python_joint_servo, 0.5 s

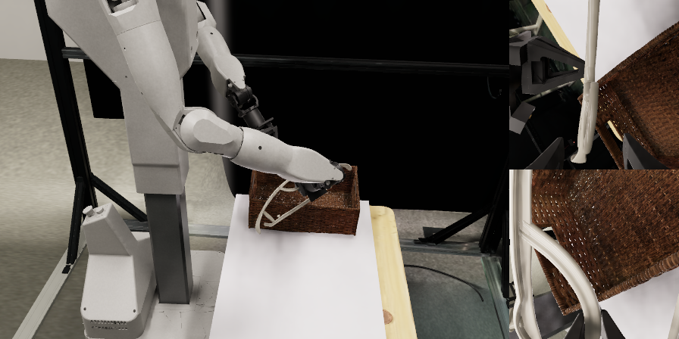R joints -21 -18 37 51 6 -46 78, 465 -83 209, -39 63 -67, 52 -45 -72, 10. L joints 9 40 -66 -105 -66 18 27, 376 -5 301, 54 -46 -70, -45 55 -71, 38. Torso joints -30. Base. Camera 392 -1547 1277, -4 82 -56, 100 5 0
right.servo_j([-0.371, -0.312, 0.639, 0.885, 0.098, -0.810, 1.368])
right.gripper.move(0.010)
left.servo_j([0.154, 0.699, -1.152, -1.828, -1.146, 0.308, 0.475])
left.gripper.move(0.038)
torso.move(-0.030)
base.move(0.000, 0.000, 0.000)

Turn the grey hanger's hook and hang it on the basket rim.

right.gripper.move(0.000)
left.servo_j([0.189, 0.684, -1.187, -1.786, -1.209, 0.268, 0.468])
left.gripper.move(0.035)
